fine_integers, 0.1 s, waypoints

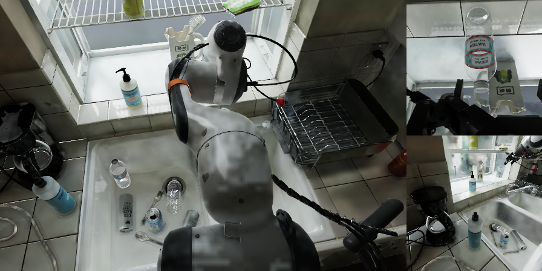R 755 -77 317, 64 2 -76, -1 100 2, 87. Camera 61 36 885, 59 -7 -80, -13 -99 -1
75469,-7685,31692,-97,24407,258,8722

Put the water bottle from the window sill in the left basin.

78472,-9391,29394,241,24468,-153,8736
